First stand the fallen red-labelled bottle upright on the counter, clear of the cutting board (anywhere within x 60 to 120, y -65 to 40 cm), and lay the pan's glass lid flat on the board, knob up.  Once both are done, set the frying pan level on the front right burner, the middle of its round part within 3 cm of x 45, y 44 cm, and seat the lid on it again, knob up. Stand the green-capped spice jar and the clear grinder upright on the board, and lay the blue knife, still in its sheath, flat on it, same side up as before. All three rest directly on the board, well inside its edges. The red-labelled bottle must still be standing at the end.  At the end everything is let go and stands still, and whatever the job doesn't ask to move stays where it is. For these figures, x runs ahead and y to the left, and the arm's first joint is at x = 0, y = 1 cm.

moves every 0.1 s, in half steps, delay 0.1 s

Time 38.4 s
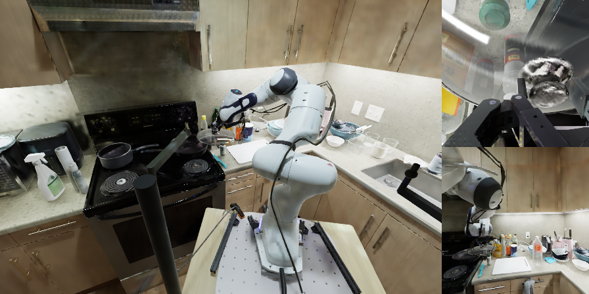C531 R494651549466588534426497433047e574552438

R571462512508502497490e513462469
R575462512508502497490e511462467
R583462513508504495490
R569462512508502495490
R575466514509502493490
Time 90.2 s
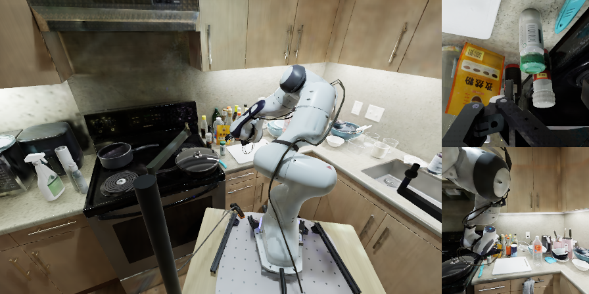C531 R515661539458573554422501438069e582548433

hold
hold
hold
hold
hold
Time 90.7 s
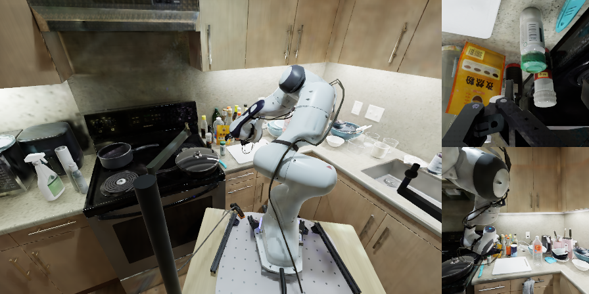C531 R515661540458573554422501438069e581549434

hold
R491520513500500502489
R480540528500500502489
R473554540500500502491
R464562545
R462560547
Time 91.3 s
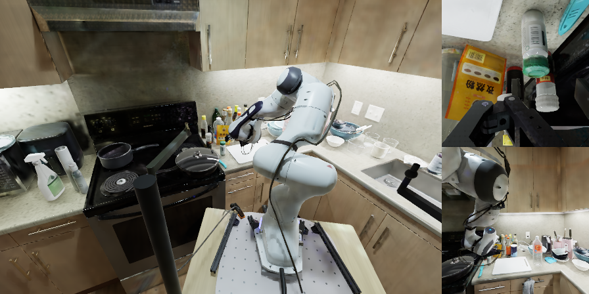C531 R513665543459574554421501438057e579552437

R466558545
R470554544
R474552542
R481540533
R484538529
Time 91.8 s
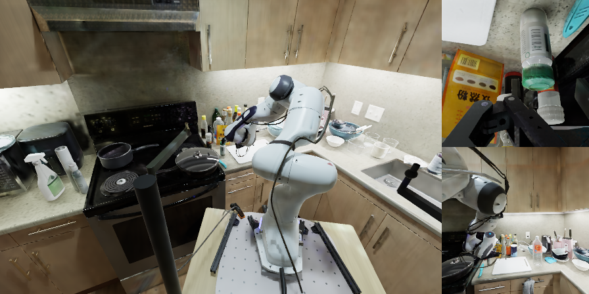C531 R508673549458573554421500439058e575559443

R484536527
R486536525
R488532519
R489532517
R491530515
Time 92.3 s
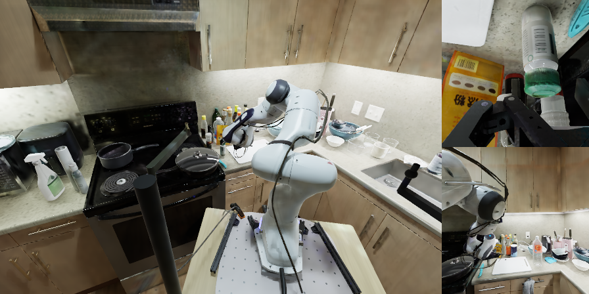C531 R505676552458573554421499439058e573564445

R491530515
R491532515
R489532515
R491530513
R493526509
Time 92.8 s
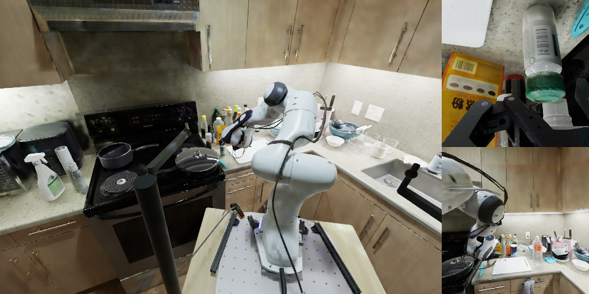C531 R504678554458572555420499439058e571566447

R498522506
R500520504
R500518502
R500518502
R498514500
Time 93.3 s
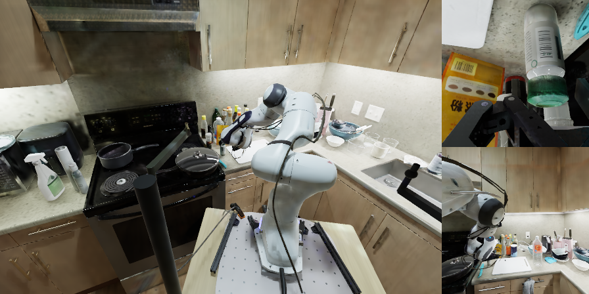C531 R504680555458572555421500439058e571568447

R498508500
hold
R498496500500500500460
R498496498500500500460
R498496498500500500460
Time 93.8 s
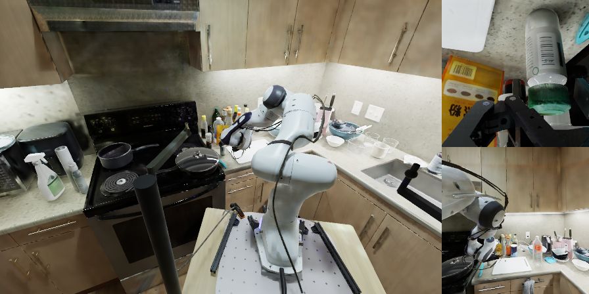C531 R503681555458572554421501438046e571570448

R500496498500500500460
R500496496500500500462
R502496496500500500462
R502496496500500500462
R502496496
